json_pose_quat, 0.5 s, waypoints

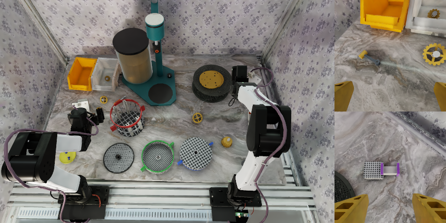R 453 -397 80, 44 -47 -76, -73 -69 0, 50. L 363 354 53, 82 28 -49, 27 -96 -10, 93. Camera -84 -49 877, 48 2 -88, 1 -100 -2
{"right": {"position": [0.453, -0.397, 0.080], "rotation": [0.135, 0.862, -0.372, 0.316], "gripper": 0.050}, "left": {"position": [0.363, 0.354, 0.053], "rotation": [0.111, -0.858, -0.095, -0.492], "gripper": 0.093}}

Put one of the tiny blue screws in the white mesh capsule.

{"right": {"position": [0.469, -0.403, 0.078], "rotation": [0.146, 0.845, -0.364, 0.364]}, "left": {"position": [0.364, 0.354, 0.053]}}
